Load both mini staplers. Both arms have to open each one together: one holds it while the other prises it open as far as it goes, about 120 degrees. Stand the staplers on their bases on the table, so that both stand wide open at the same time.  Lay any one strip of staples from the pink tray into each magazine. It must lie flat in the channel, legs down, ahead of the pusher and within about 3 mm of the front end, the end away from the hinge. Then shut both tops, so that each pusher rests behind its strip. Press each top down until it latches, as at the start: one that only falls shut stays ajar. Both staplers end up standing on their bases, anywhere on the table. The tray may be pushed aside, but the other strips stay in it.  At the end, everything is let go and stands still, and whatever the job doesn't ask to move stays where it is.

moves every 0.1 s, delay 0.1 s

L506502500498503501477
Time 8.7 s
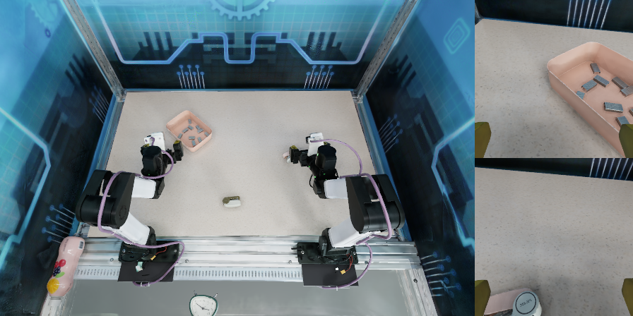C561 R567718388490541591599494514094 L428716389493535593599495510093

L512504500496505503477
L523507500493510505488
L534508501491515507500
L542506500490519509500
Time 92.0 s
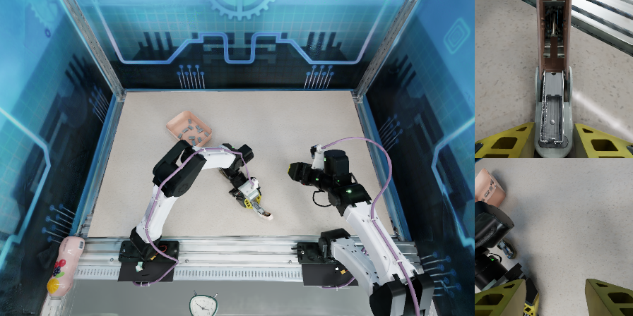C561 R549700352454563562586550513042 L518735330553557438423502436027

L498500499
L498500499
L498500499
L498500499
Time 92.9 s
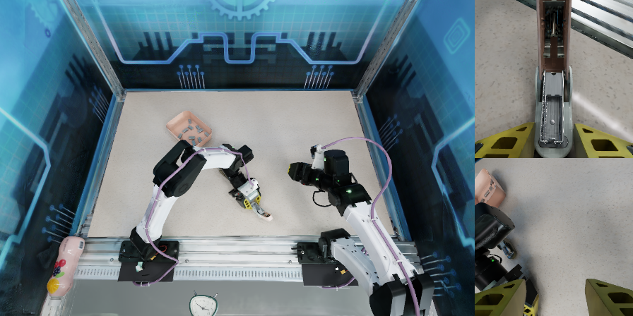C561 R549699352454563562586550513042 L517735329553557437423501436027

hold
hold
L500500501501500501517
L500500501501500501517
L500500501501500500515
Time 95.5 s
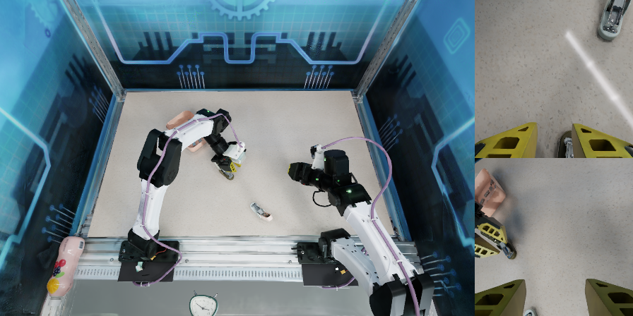C561 R549699352454563562586550513042 L500723364554576463448495415025

L478470540505480506500
L476469541506479506500
L478473536505481505500
L474474537505479505500
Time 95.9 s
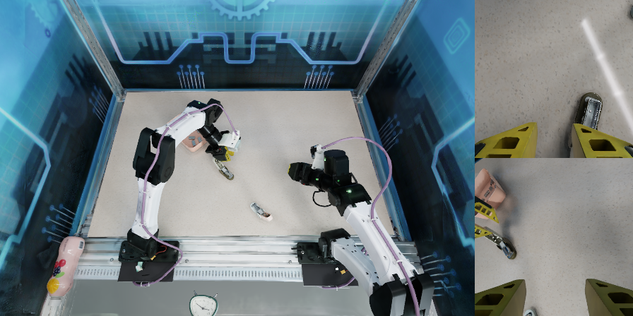C561 R549699352454563562586550513042 L493721375552582475464494407025

L473474539505478505500
L476475535505480504500
L473476537505479504500
L471479537504479505500
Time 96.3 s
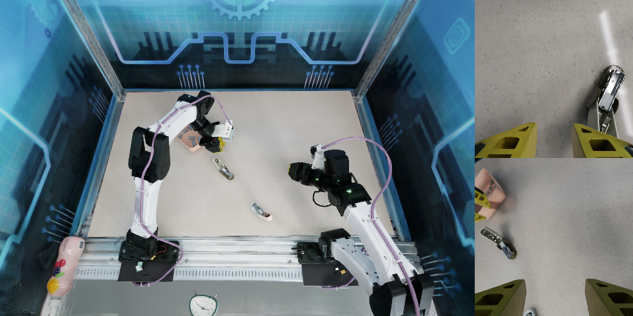C561 R549699352454563562586550513042 L485719385549586486482494402025

L474480533504481504500
L470484534503479504500
L467490533502478505500
L470492530501480505500
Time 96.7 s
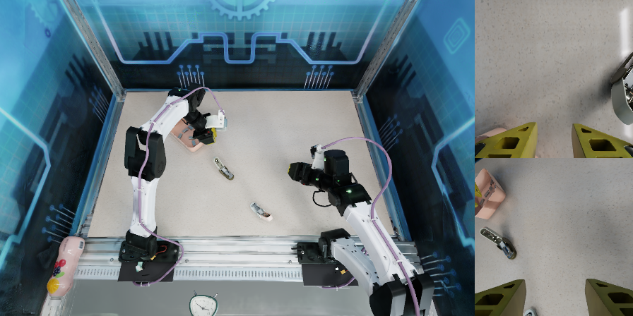C561 R549699352454563562586550513042 L477715393545589496500496400025

L468494532502479505500
L465498532501478505500
L468499528500480504500
L465499531501478504500
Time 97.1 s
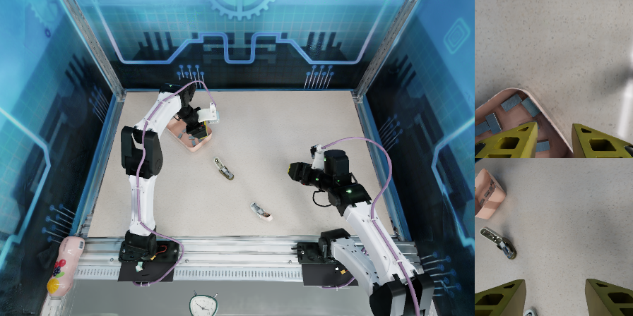C561 R549699352454563562586550513042 L467715400539592504518497402025

L462499531501477505500
L467499527501480504500
L464500527501479505500
L463501525501479505500
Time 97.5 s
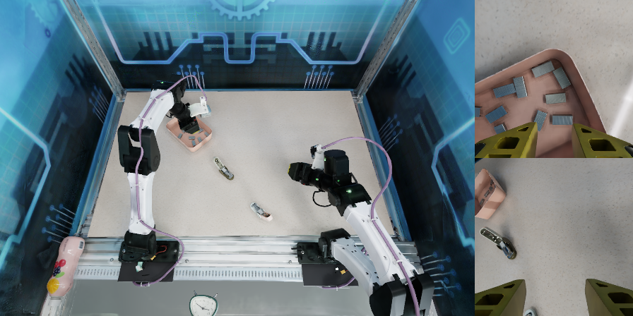C561 R549699352454563562586550513042 L457717407532594509536497407025

L464501524501480504500
L467501522502481503500
L472501520502484503500
L477500518502486502500
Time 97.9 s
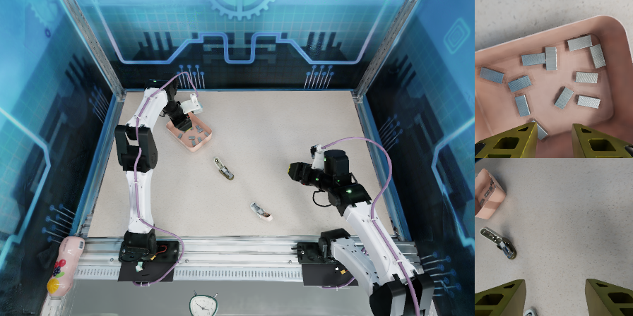C561 R549699352454563562586550513042 L448719411525596512551498414025

L481499518503488502500
L483498515503490501500
L485497514503491501500
L486497514503492500500
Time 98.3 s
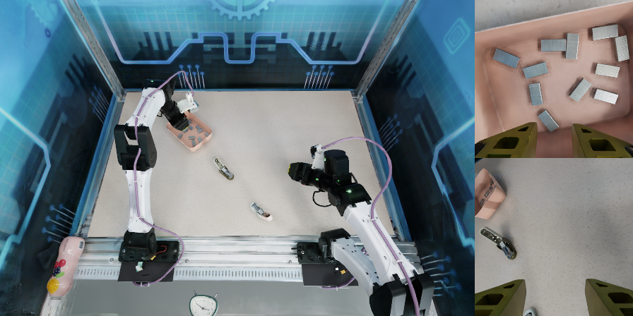C561 R549699352454563562586550513042 L443720413521597513558499418025

L487498514503492500500
L486499513503492500500
L486499513503493500500
L488497512503494500500
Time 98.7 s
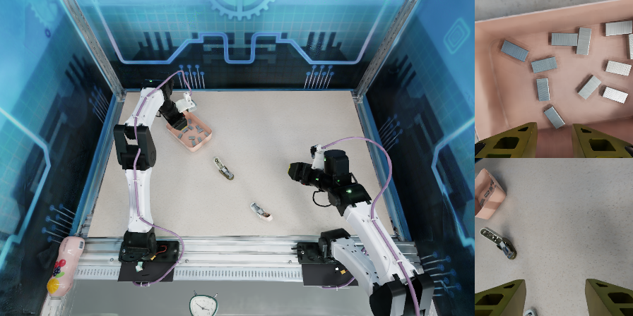C561 R549699352454563562586550513042 L441721414519597513561499421025

L491496512504495500500
L493495511504496499500
L494495511504496499500
L494495511504496499500
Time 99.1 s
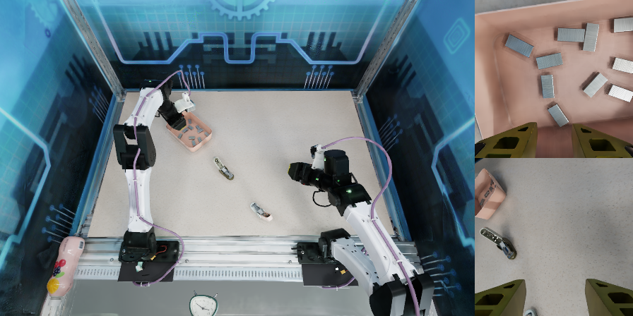C561 R549699352454563562586550513042 L440722414518597513562499422025

L494495511504496499500
L495495511504497499500
L497495510504498499500
L499498506
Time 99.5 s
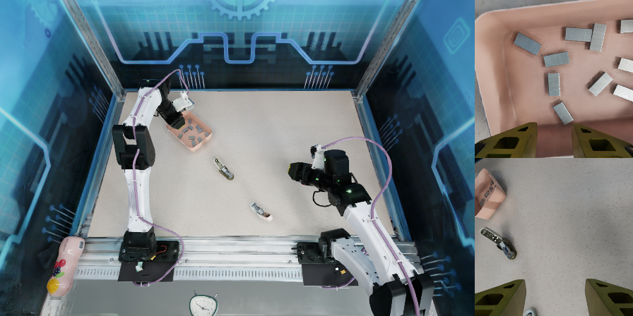C561 R549699352454563562586550513042 L438721415518597515564500424025

L501500504
L502500503
L502500503
L501500502
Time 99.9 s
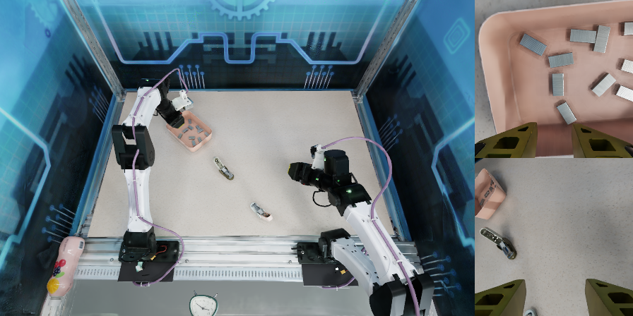C561 R549699352454563562586550513042 L438720416518597516565501424025

L501501501
hold
hold
L501501499
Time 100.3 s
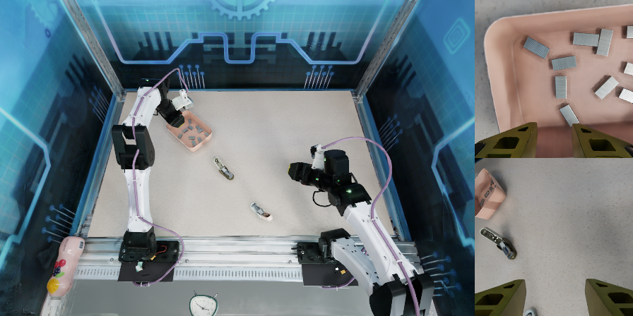C561 R549699352454563562586550513042 L438720417518597518565502424025

L501501498
L501501498
L501501498
L501501498
L501501498
L503512498499498500500
L505520498499497500500
L505519498499496500500
L504513504502497500500
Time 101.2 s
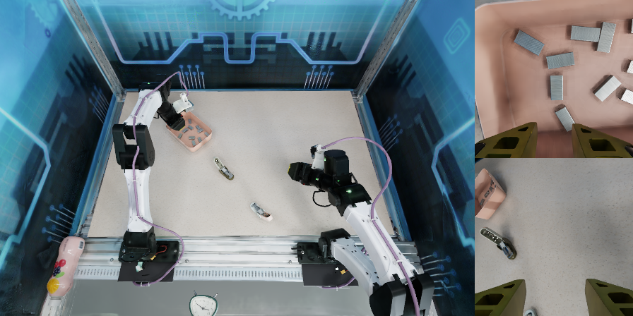C561 R549699352454563562586550513042 L438725415518597515566499425025

L506509508504498500500
L506510507503498501500
L507509506
L507508505
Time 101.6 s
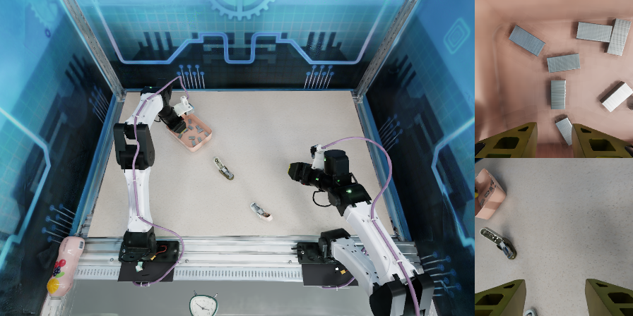C561 R549699352454563562586550513042 L438729416518597516568499427025

L506508503
L506510502
L506511502
L506512502
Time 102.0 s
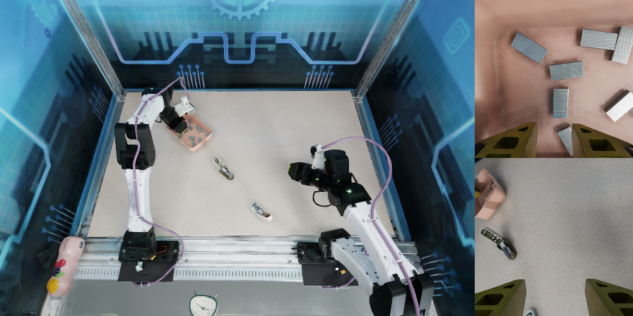C561 R549699352454563562586550513042 L439731417519597517569500427025

L506512501
L505509501
L504506501
L504503501
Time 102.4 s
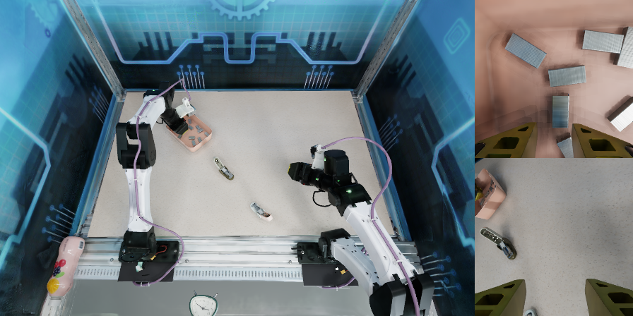C561 R549699352454563562586550513042 L439733417519597517569500427025

L504503500
L504502500
L503502500
L501502500
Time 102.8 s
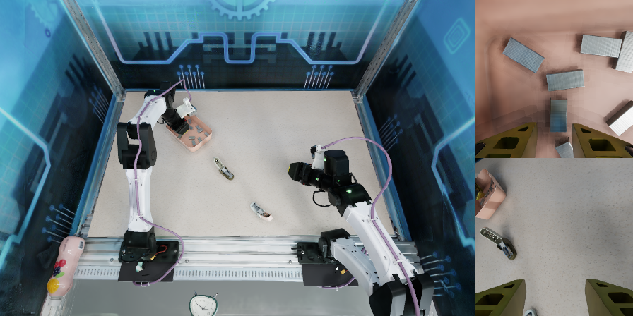C561 R549699352454563562586550513042 L440733418519597517568500427025

L499502500
L498501500
hold
hold
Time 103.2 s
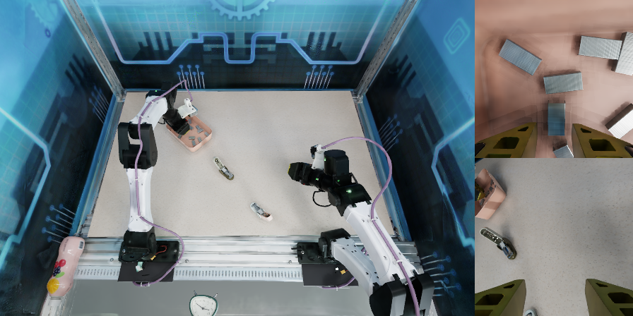C561 R549699352454563562586550513042 L441734418517597517569501427025

hold
hold
L501502499
L502504500500501499500
L503505500
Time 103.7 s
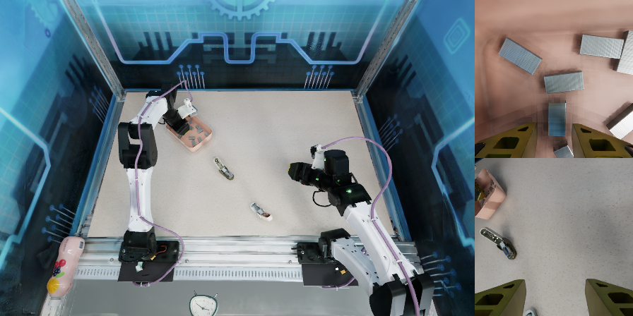C561 R549699352454563562586550513042 L440735417517597517569501427025

L503505501
L503504501
L503503501
L503502501
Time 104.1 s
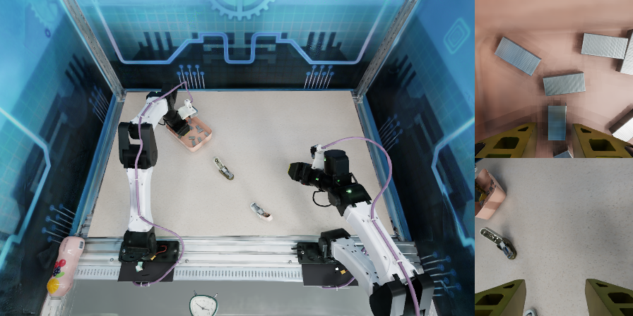C561 R549699352454563562586550513042 L440736417517597517569501427025

L503501501
L503501500
L503501500
L503501500
L503501500
L502501500
L502501500
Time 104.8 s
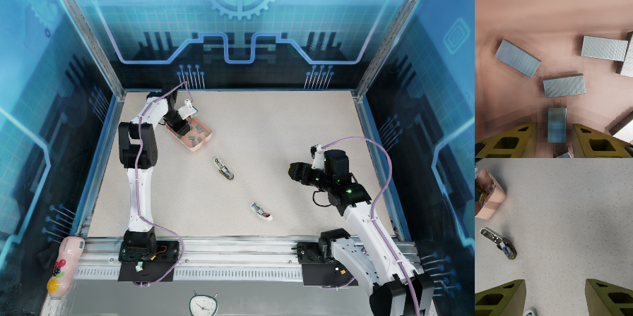C561 R549699352454563562586550513042 L441736418517597518568501427025

L502501499
hold
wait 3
L500501499500501500495
L500501499500501500495
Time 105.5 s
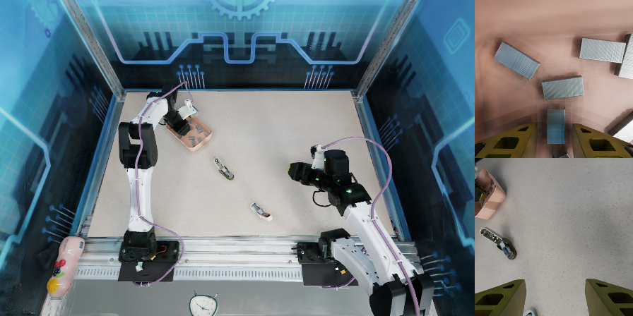C561 R549699352454563562586550513042 L441736418518597518568501427024

L499501499500501501492
L499501499500500501492
L498501499500500501492
L498501499500500501494
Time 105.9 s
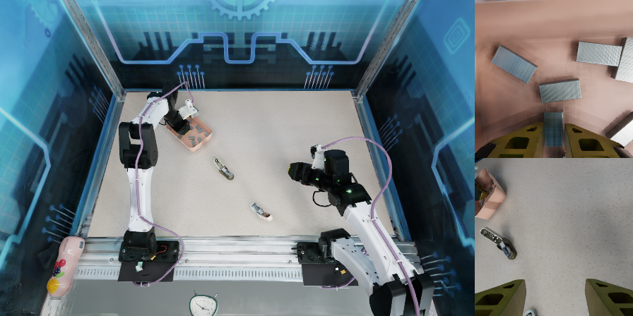C561 R549699352454563562586550513042 L442736418519597518568500427014

L497501499500500501495
L497501499500500501495
L497501499499500501495
L497501499499500501495
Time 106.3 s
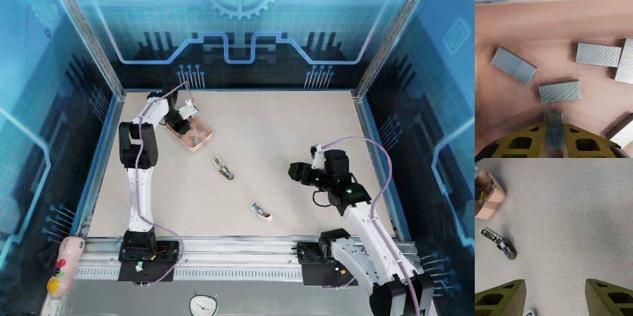C561 R549699352454563562586550513042 L442736418519597518568500427012

L497501499499500501506
L497501499
L497501499
L497501499
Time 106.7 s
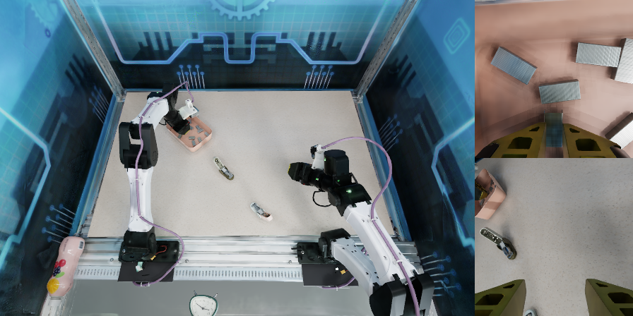C561 R549699352454563562586550513042 L442736418519597518568500426012

L498501499
L497501499
L498501499
L498501500
L498500500
L498500500
hold
L497490498
L495480496
L496463492500501501500
L497447489501503501500
L513439487505510502500
L528434483507518503500
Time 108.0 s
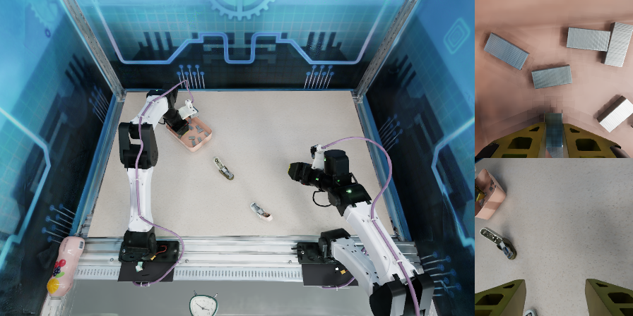C561 R549699352454563562586550513042 L441733415517598513566499425012

L538436479509523503500
L547439478510526503500
L537448483510520502500
L531457479508519503500
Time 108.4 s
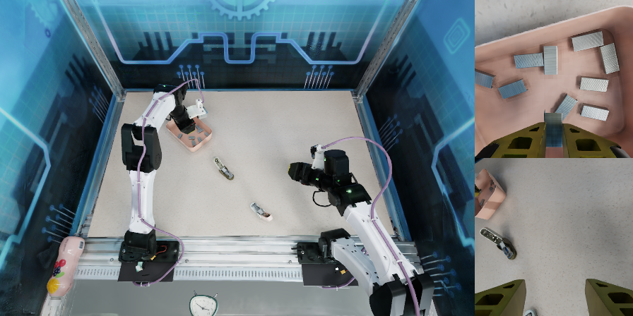C561 R549699352454563562586550513042 L452724410515598513548504413012

L529464475506520503500
L522467479505516503500
L528464476506519502500
L531463474507521502500
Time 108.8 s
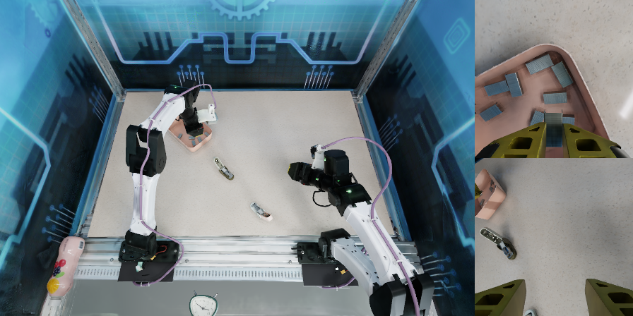C561 R549699352454563562586550513042 L460722405513599511531506405012

L523464477507517501500
L526464475506519502500
L527467472506521502500
L520469477505517502500
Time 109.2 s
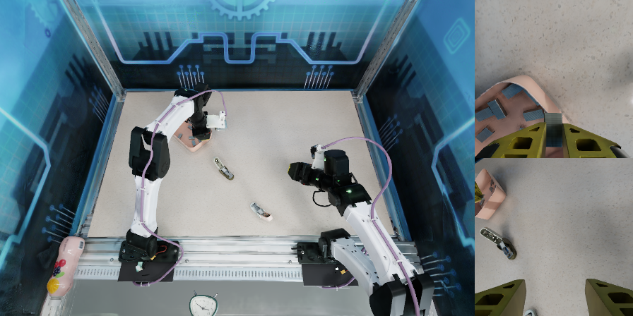C561 R549699352454563562586550513042 L469720399511599509512508401012

L523471472505519502500
L524471470505521502500
L526473464504524503500
L529473462504527503500
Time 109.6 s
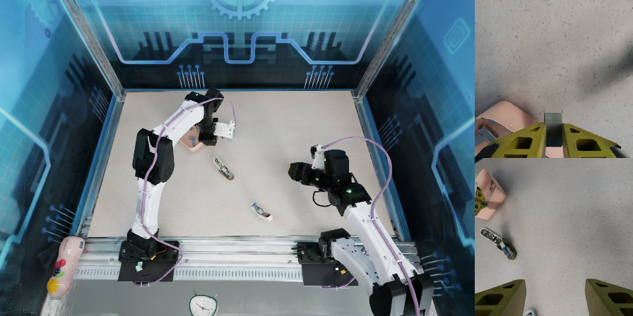C561 R549699352454563562586550513042 L477720391508599507491507401012

L527476460503527503500
L523478460503527504500
L518481461502526504500
L515482465502524504500
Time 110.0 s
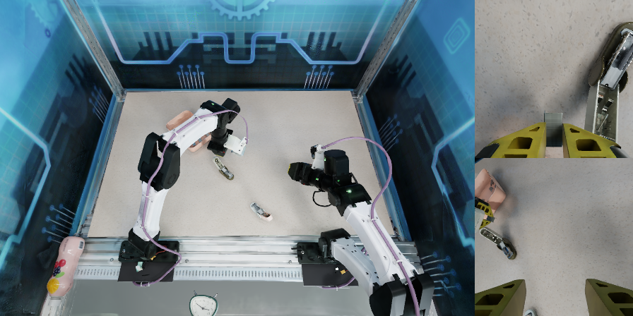C561 R549699352454563562586550513042 L486722380503600504463505407012

L510481472502519502500
L506481476502515502500
L504481479502512501500
L503481481502511500500
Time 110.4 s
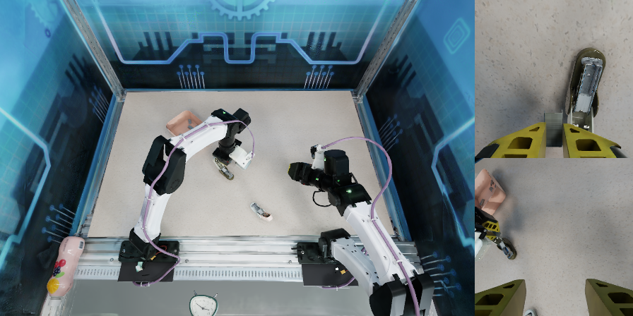C561 R549699352454563562586550513042 L491724372498600501445500416012

L503481482502509499500
L502478486502507498500
L502479491503504497500
L502480493504503497500
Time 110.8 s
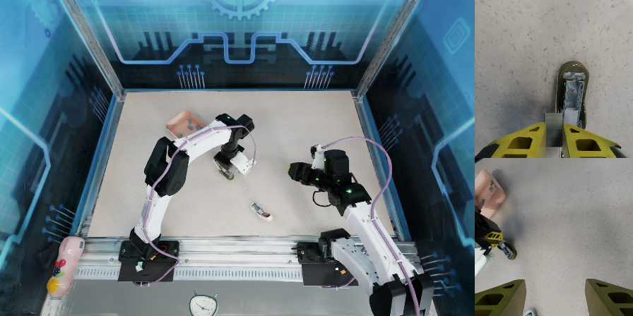C561 R549699352454563562586550513042 L492726368496600500438497421012

L501483494504502497500
L503484494504502496500
L505483497505502495500
L506480499505501494500
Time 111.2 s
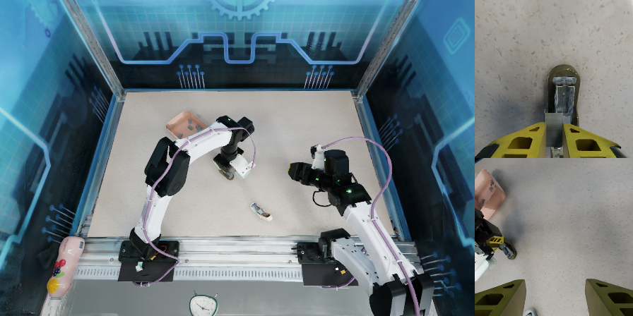C561 R549699352454563562586550513042 L491728367493600498437494422012

L506478500506501494500
L506478500505501494500
L506477499505501494500
L506477499505501494500
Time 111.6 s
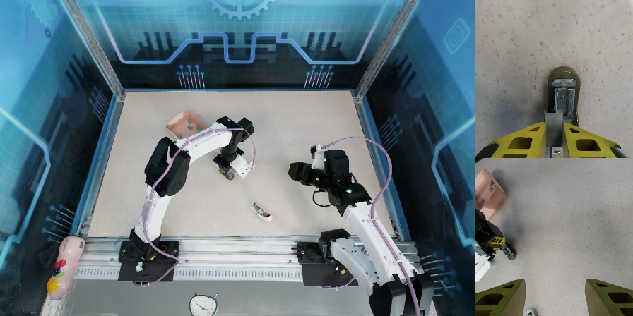C561 R549699352454563562586550513042 L491729367493600498437495423012

L506478500505501495500
L505481501504500496500
L503489501503500497500
L501496501
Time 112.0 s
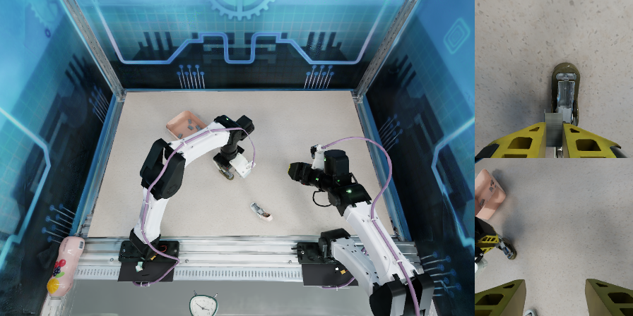C561 R549699352454563562586550513042 L492724366497600502436500423012

hold
hold
hold
L499506498
L499509498
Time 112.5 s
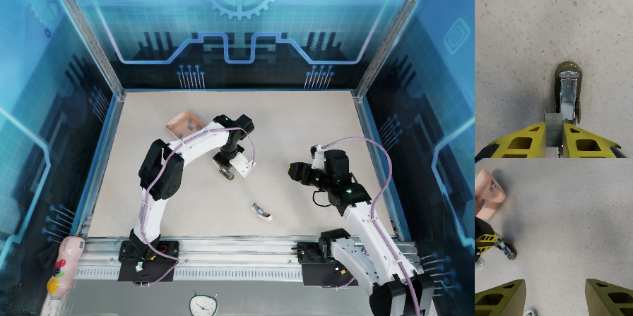C561 R549699352454563562586550513042 L492723367498600504436501423012

L499510498500500499500
L501508499
L502507500
L502506500
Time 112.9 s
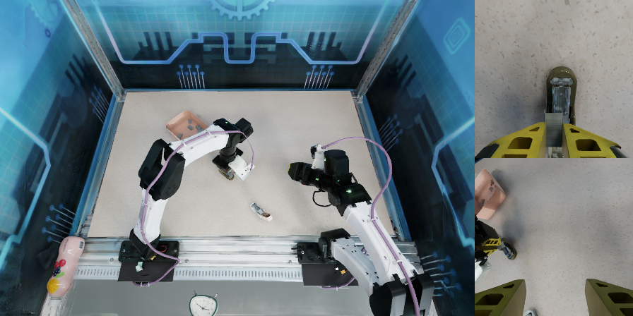C561 R549699352454563562586550513042 L491727365497600503436500423012

L502505500
L501505499
L502503500
L502501500
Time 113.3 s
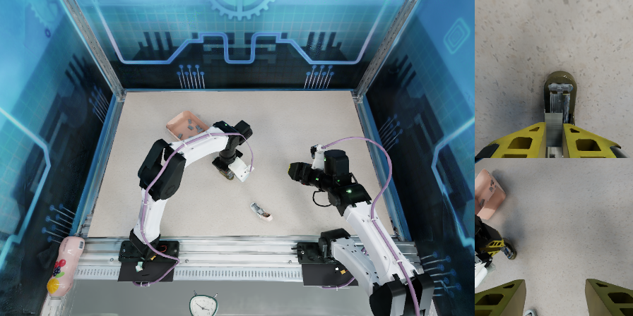C561 R549699352454563562586550513042 L491729365498600503436501423012

L503499501
L502499500
L502499500
L502499499
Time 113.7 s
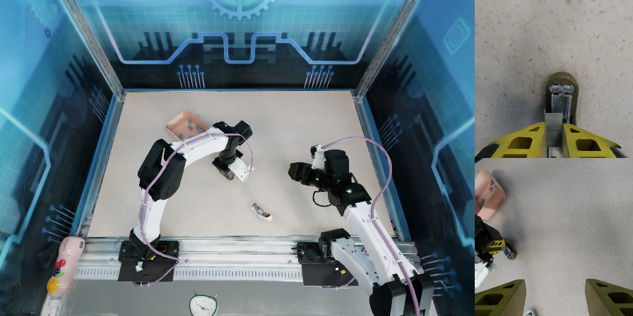C561 R549699352454563562586550513042 L491729365498600504436502423012

L501499499
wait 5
L501503499
L501505499498500500500
L501506500
L501507500
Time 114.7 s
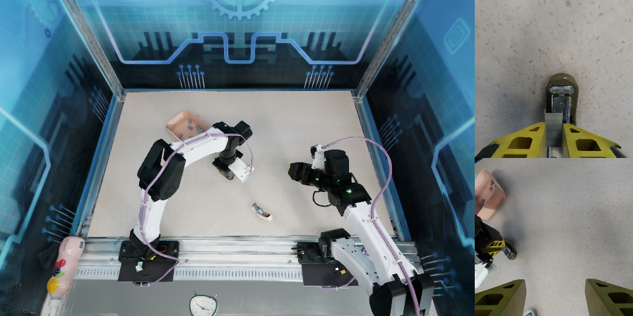C561 R549699352454563562586550513042 L491729365499600504436502423012

L500508500
L499509500
L498509499
L497508498
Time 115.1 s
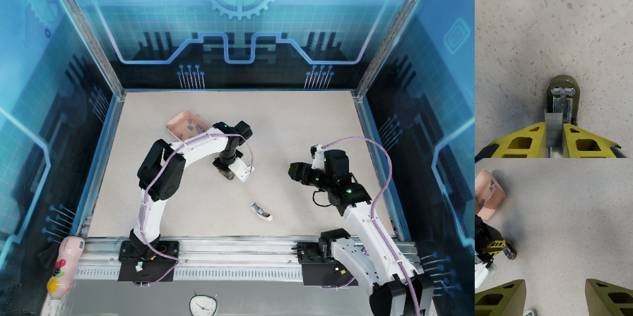C561 R549699352454563562586550513042 L492730365499600504436502423012

L497507498
L497505498
L498504498
L497503497
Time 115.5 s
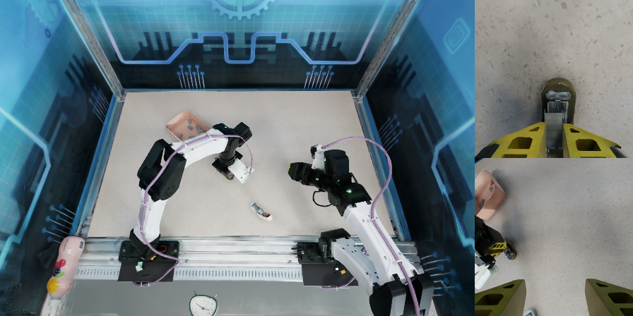C561 R549699352454563562586550513042 L491731364499600503436502423012

L498502497
L498501497
L500501497
L501500496
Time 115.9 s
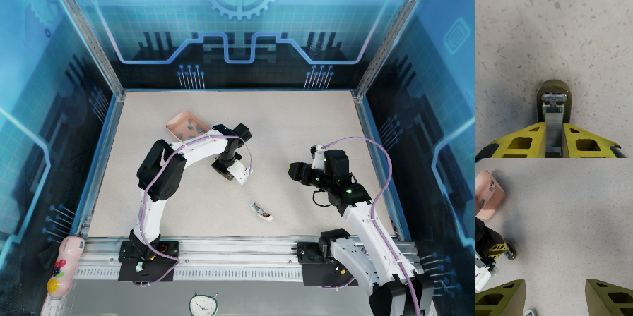C561 R549699352454563562586550513042 L490732364499600502436501423012

L503500496
L503500496
L504500496
L504501496
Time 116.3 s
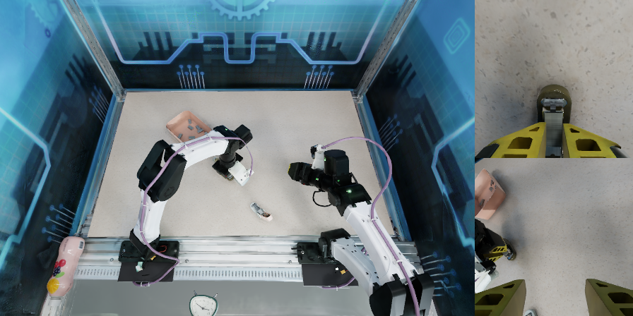C561 R549699352454563562586550513042 L491732362499600502435501424012

L503500497
L501500498
hold
hold
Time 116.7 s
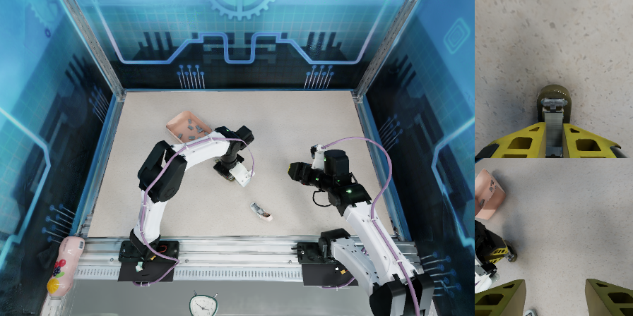C561 R549699352454563562586550513042 L492732362499600502434501425012

hold
L499500500500498500514
L499500500500499500506
hold
hold
